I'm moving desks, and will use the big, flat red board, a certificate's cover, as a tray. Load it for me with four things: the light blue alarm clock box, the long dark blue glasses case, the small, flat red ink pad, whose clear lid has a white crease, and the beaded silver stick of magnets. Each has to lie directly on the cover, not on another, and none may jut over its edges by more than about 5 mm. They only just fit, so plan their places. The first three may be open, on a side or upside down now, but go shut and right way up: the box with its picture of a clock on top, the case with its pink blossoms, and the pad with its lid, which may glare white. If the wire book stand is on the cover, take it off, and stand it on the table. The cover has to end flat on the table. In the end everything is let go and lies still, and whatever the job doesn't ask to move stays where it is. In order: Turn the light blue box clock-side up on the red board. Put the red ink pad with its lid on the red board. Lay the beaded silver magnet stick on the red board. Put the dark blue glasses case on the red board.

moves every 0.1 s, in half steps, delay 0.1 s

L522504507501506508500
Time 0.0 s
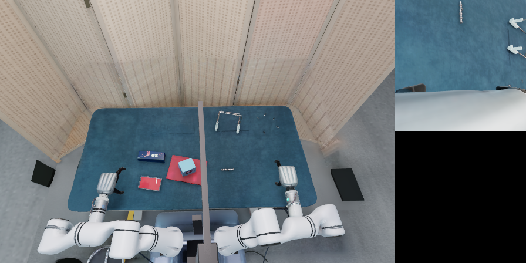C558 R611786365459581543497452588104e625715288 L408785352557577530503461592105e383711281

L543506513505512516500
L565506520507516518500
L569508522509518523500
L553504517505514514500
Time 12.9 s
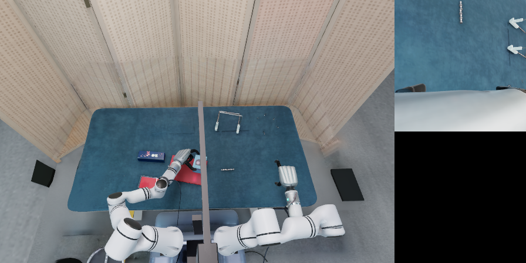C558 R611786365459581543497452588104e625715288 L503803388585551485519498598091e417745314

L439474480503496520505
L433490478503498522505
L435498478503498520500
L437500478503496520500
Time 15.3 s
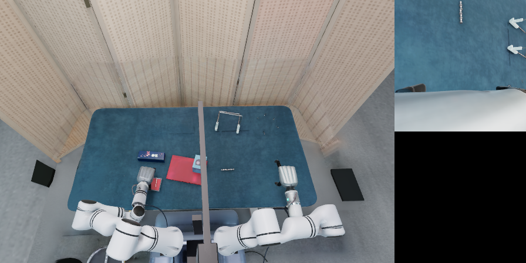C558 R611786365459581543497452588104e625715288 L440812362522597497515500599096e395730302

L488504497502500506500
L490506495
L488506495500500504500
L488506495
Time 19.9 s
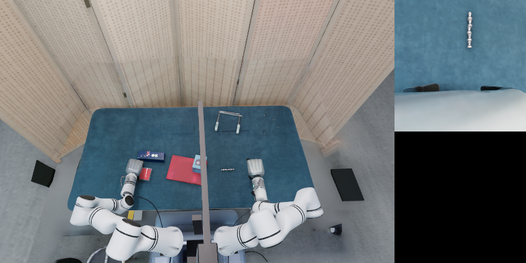C558 R578804376474595518494480598061e615727309 L420820377517599498513499599097e394726305

R441522514490500497494 L500506496500500500460
R443524514488500497492 L498504496500500500460
R445524517488500497494 L498502496500500500460
R445524517490500497492 L498502496498500500460
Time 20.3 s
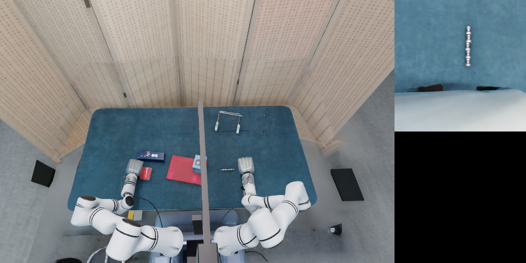C558 R566809380478597509494490599047e607732317 L420820377517598499514499599077e395727305

R449522515490500497494 L498502496498498500460
R463514508492500497500
R470512506494500498495 L500488498
R474514506494500498495 L500476498
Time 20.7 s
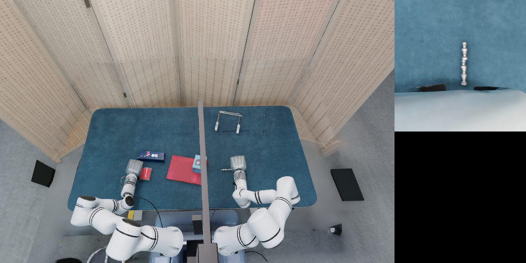C558 R559812382480598504494495600038e600734322 L420820376517598498513500599077e394726305

R474512506 L498472504
R484506503 L497480508
R486506501496500498500 L500482506
R488506503 L502480506
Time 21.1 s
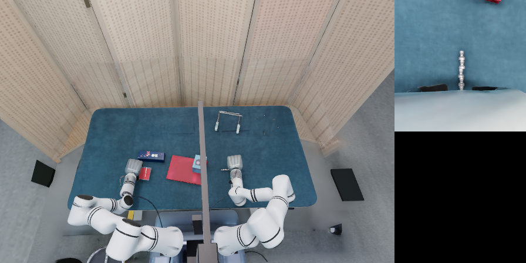C558 R556814383481598501494498600035e596736325 L420817376517598497513501599077e393723305

R486506503 L500480506
R490506501498500498500 L500482506
R490506501 L500482506
R488504501498500500500 L500480506
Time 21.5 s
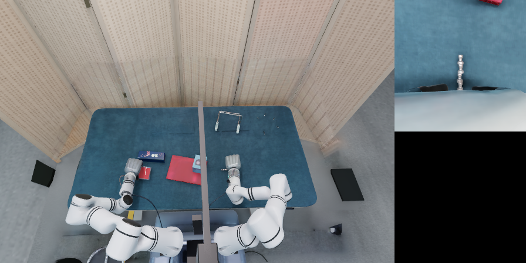C558 R553815384482598500494499600035e594736326 L420814376517598497513501599077e392721305

R492506499 L500484506
R494504500 L500490506
L500494506
L500494506
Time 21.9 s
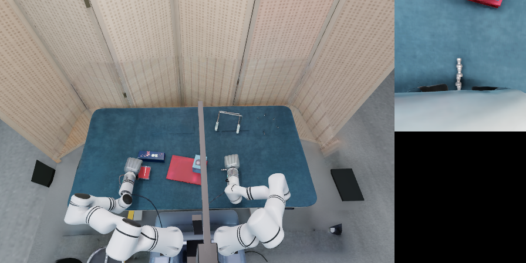C558 R552815384482598499494500600035e593737327 L420813376517598497513500599077e392720305

L500494506
L500496504
hold
hold
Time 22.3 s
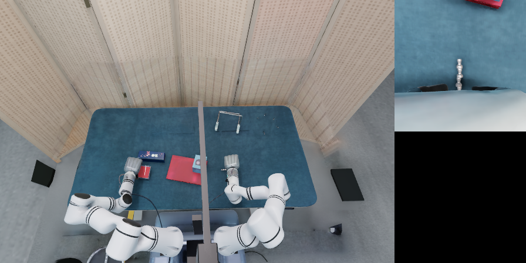C558 R552815384482598499494500600035e593737327 L420812377517598498513500599077e392720305

hold
L500512500
L500526500
L502522496
L502522494
L500524496
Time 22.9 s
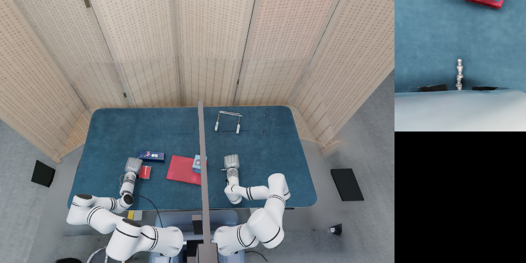C558 R552815384482598499494500600035e593737327 L420815377517599499513499599077e393723305

L500524494
L502520494
L500514494
L500514494
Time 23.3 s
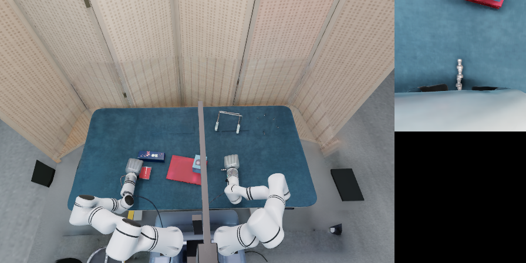C558 R552815384482598499494500600035e593737327 L420818377517599499513499599077e394725305

L500516496
L500514494
L500508494500502500520
L500506496500500500520
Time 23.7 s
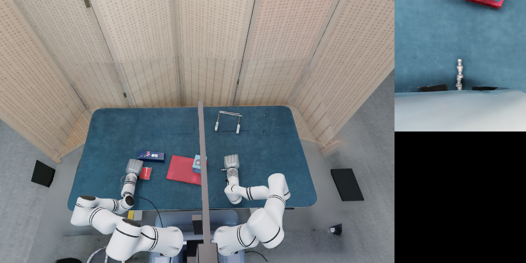C558 R552815384482598499494500600035e593737327 L420820377517599499513499599077e395727305

L500506496498500500516
L500504496498500500505
L498502496
hold
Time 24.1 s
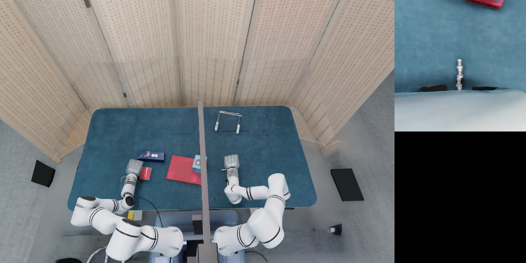C558 R552815384482598499494500600035e593737327 L420820377517599498513499599087e395727305

hold
L500506498
L500510498
L500508498
L502504498
hold
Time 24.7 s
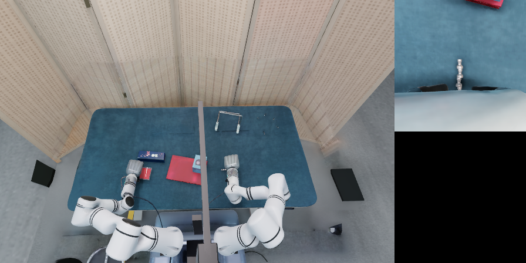C558 R552815384482598499494500600035e593737327 L420821377517599499513499599087e395727305

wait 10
L502502500500500500460
L502502502500500500460
L500500502500500500460
L500498500500500498460
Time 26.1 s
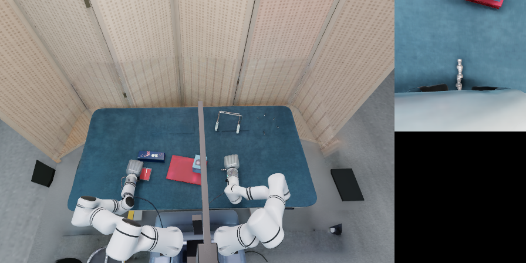C558 R552815384482598499494500600035e593737327 L420821377517599499513499599077e395727305

L500480500500500500460
L500462500
L498452506
L495450508
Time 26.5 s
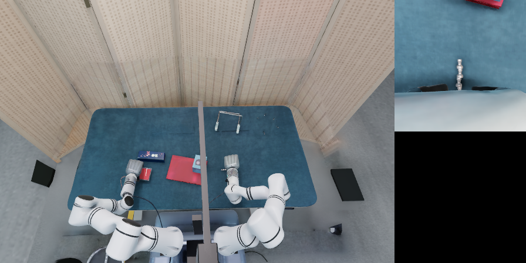C558 R552815384482598499494500600035e593737327 L420816376517599498514500599077e393724305

L498470506
L497486508
L500496504
L500494504
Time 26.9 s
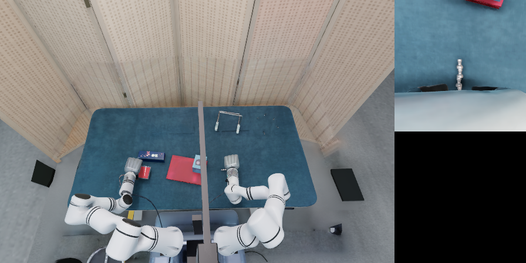C558 R552815384482598499494500600035e593737327 L420813376517599498513500599077e392720305

L500494504
L498496504
L498496504
L500498504
L500498502
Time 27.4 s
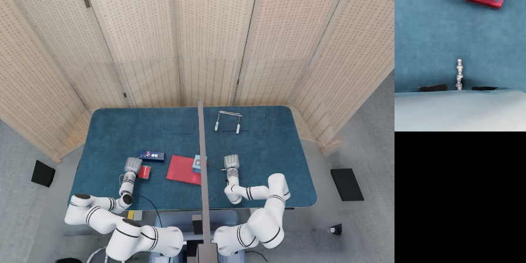C558 R552815384482598499494500600035e593737327 L420812377517599498513499599077e392720305

hold
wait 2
L526490508
L553482515
L575478521500502496490
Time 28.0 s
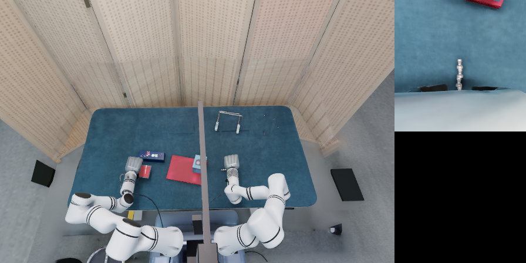C558 R552815384482598499494500600035e593737327 L425810378516599499513499599077e394720308

L571480519
L567480518500502498490
L569486518
L571490519498502500490
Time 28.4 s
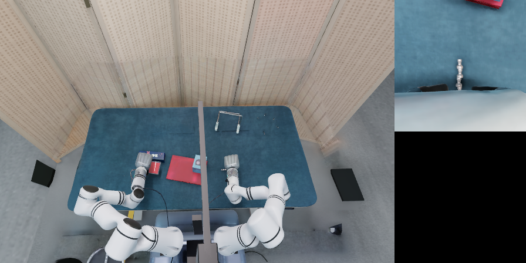C558 R552815384482598499494500600035e593737327 L436807382517599499514499599077e399722314

L573494517
L573496519500504498490
L571500519
L569500518
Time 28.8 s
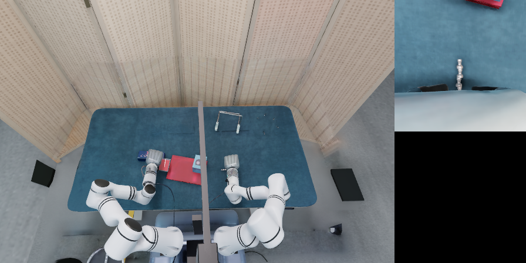C558 R552815384482598499494500600035e593737327 L451806386517599498516500599077e407725321

L571504519
L571508519500502500490
L569510516
L569516516
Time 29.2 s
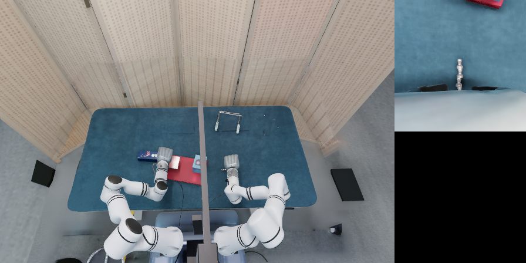C558 R552815384482598499494500600035e593737327 L464807390517599498517499599077e418730327

L569520516500504498490
L565522512e559512516
L555532512e557516510
L544538509
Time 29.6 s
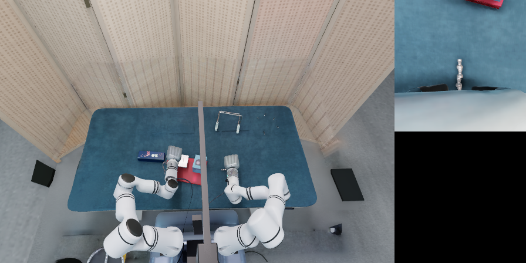C558 R552815384482598499494500600035e593737327 L478812394517598498518499598077e430734330

L530528500
L516520499
L506524500
L504522498
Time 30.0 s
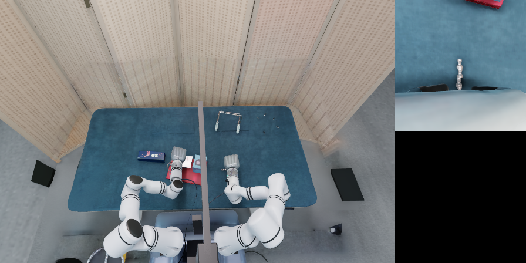C558 R552815384482598499494500600034e593737327 L481816395518598498518499598077e436737329

L502516496
L500508498498502502518
L500504498498502502518
L502500498500500500515
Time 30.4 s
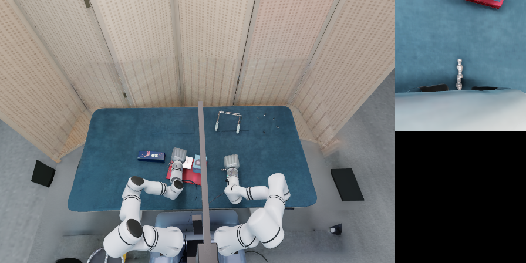C558 R552815384482598499494500600034e593737327 L481819395517599497519500598080e437738329

L502500498500500500505
L504502498
hold
hold
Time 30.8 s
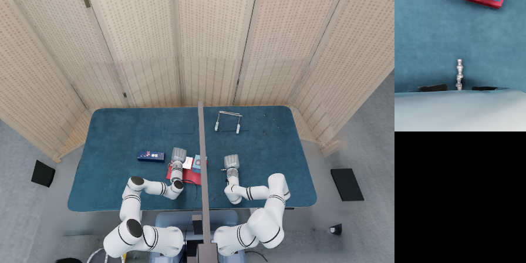C558 R552815384482598499494500600034e593737327 L482819395517599497519500598085e437737329

L500488500
L500476500
L498468502
L496468502
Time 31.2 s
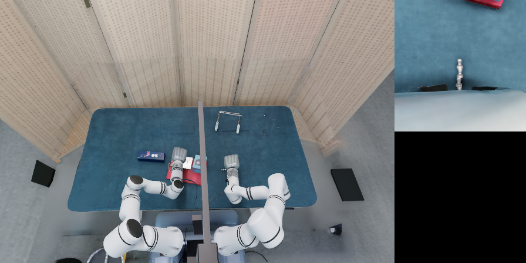C558 R552815384482598499494500600034e593737327 L482816394517598497519500598085e436736330

L498480504e497480512
L498494504e503488508
hold
hold
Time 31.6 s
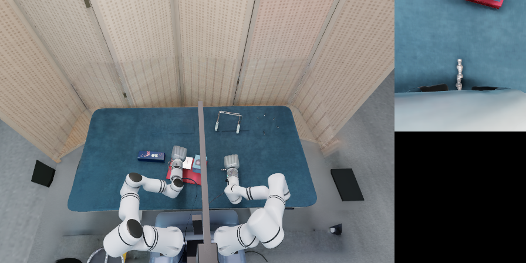C558 R552815384482598499494500600034e593737327 L482813394517598497519500598085e435733331

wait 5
R500512500 L484492503
R500522502 L472486504500498496500
R500530500 L460484505
R500530498 L460484505498498496500
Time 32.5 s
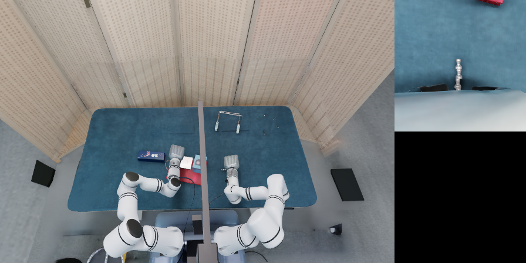C558 R552819385482598499494500600034e592738326 L477810395519598497518499598085e430731331

R498524496 L453482507498496496500
R498516498 L449480509500496494500
R498512500498500500487 L445484509500496494496
R500514500498500500487 L443486508498496496500
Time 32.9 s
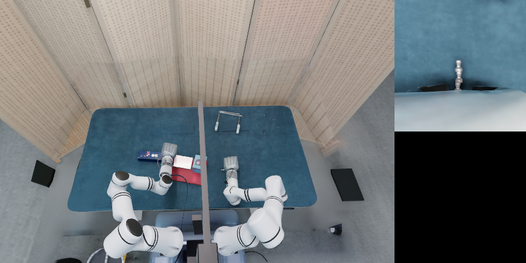C558 R552821384482598499494500600030e591740325 L468807397522598498515499599085e423727331

R500500500500500500500 L500500500500500500500
R500500500 L500500500500500500500
R502502502 L502500496
R506504502 L484498503
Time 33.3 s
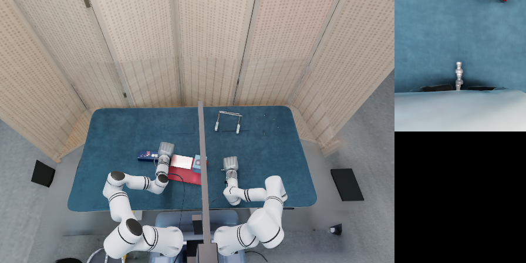C558 R552822384482598499494500600021e591740325 L463805398522597498514499599085e419726330

hold
hold
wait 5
R500502498 L484500503500498498500
R498504498498500498500 L468502506500498496500
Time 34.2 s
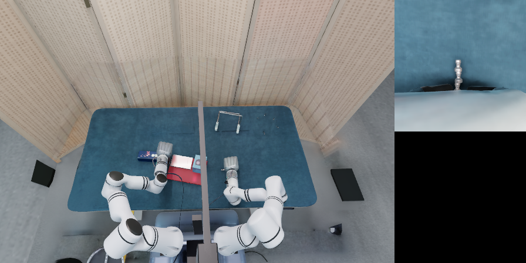C558 R552822384482598499494500600021e591740325 L463806398523597497514499599085e418725329

R500506498496500498495 L449504511500496496500
R500506498498500500495 L443506510498496496500
R500506496498500500484 L437506510498496496500
R500504496498502500486 L433506510498496496500
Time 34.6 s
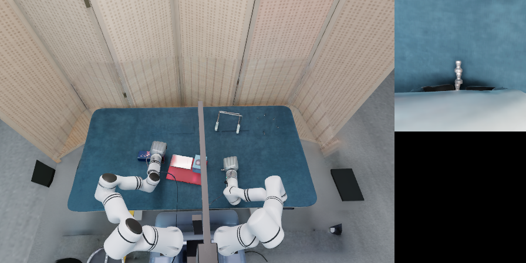C558 R552823384483598499494500600013e590740325 L454806399528596498512499599085e412724326

R498502498500500500494 L431508510500496496500
R498502498500500500494 L437506510500496496500
R498502498500500500494 L459504507
R498490498 L467502508500500498495
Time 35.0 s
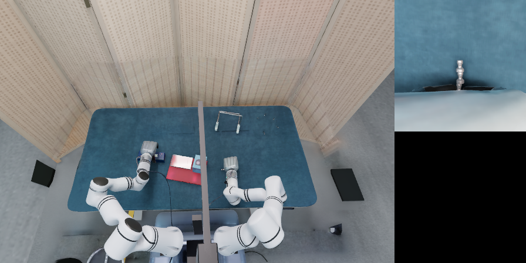C558 R552823384483599499494500600010e590740325 L441808401531595498509499600085e405722321

R498480498 L470502506500500496495
R500474502 L464502506
R502478506 L476500504500498500500
R502480506 L480500505
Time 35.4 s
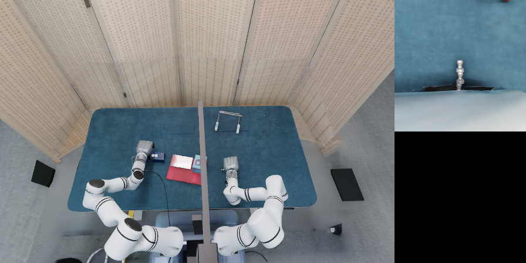C558 R552820383483598498494501600010e591739326 L436808402533594498509499600081e403722319

R502480506 L482500505500498498500
R502480506 L484502503
R500482504 L484500503
R500482504 L486500503
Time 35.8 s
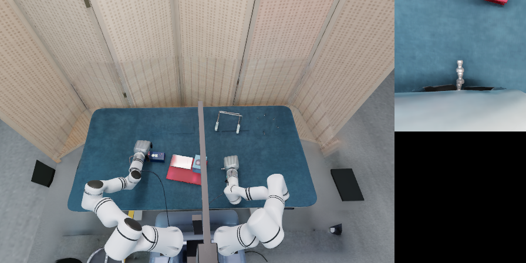C558 R552818383483598498494501600010e592738327 L433809403534594498508499600081e402722318

R500482504 L484500505500498498500
R502484506 L488500503
R502490506 L492498503
R502494504 L496498502
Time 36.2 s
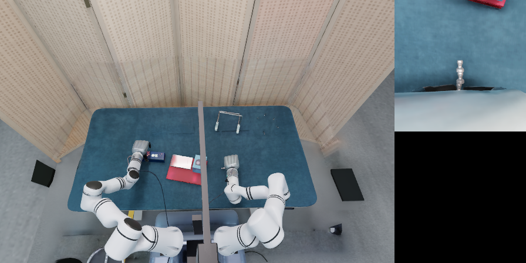C558 R552815383483598498494501600010e593736327 L431809403535594498507499600081e401722317

R500494504 L496498502
R500496504
R500496504
R500496504
R500496504
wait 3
R483494477500494500494
R465486454500488500494
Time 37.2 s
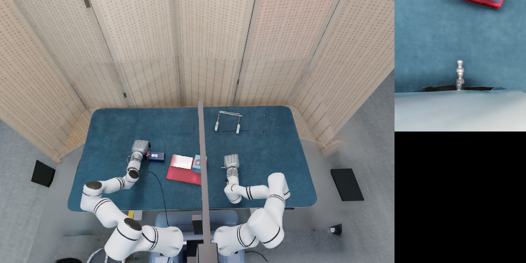C558 R551814383483599499493500600009e592736327 L431809403535594498507499600081e401721317

R456488441498486502494
R456488439498486502494
R458488439498486500494
R454490443498486502494
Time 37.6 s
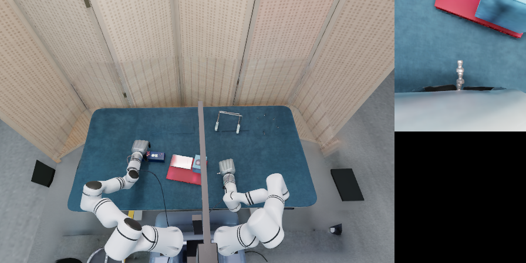C558 R544811373483599497483500599009e591738327 L431809403535594498507499600081e401721317

R447488447498484502494
R449488451498484500494
R438492464500482502494
R429496475500480502494
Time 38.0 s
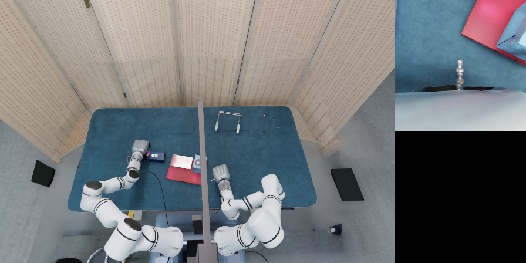C558 R534808363484599495473501596009e587740327 L431809403535594498507499600081e401721317

R431498482498480502494
R429500489498480502494
R426500493500480500494
R422500495500478500494
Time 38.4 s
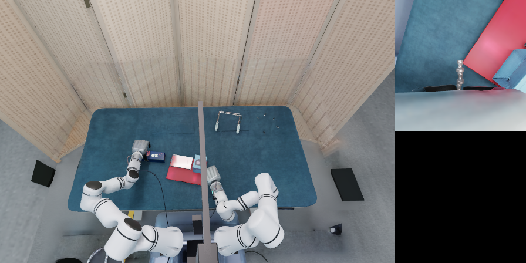C558 R520807361484598493460500592009e581741330 L431809403535594498507499600081e401721317

R452502495498486500494
R454504501498490500494
R439506506498486500494
R424504505498482502494
